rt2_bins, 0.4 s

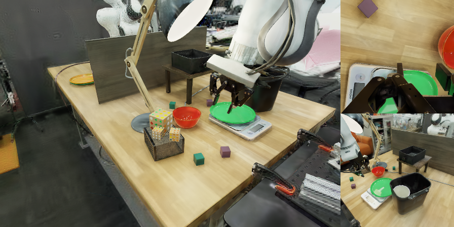R 397 68 122, 24 4 -97, 94 24 24, 51. Camera 29 567 434, 69 -53 -49, -61 -79 -2

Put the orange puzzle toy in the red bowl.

0 125 155 122 154 129 78 104
